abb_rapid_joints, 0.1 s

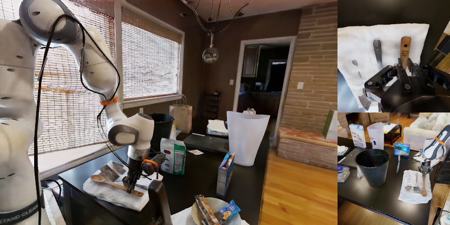R joints -25 7 16 -156 13 154 -133, 356 -39 46, -11 16 -98, -92 -38 4, 21. Camera 6 -610 534, 69 69 -20, 71 -70 3
MoveAbsJ [-25.2,6.6,15.7,-156.0,12.7,153.6,-133.0], vmax, fine, tool0;
g_MoveTo 20.9;

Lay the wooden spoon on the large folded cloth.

MoveAbsJ [-25.6,7.0,15.7,-157.0,12.9,155.4,-134.5], vmax, fine, tool0;
g_MoveTo 3.6;
